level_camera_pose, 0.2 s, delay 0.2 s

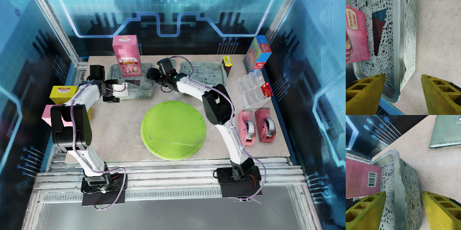R -85 841 704, -53 60 60, 77 63 4, 61. L -269 829 593, 22 83 52, 6 52 -85, 62. Camera 931, 2 87 48, 100 -2 0
R479710426447560560577563504061 L433707398522583552506552415062

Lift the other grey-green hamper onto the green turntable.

R479708426447559561577564505062
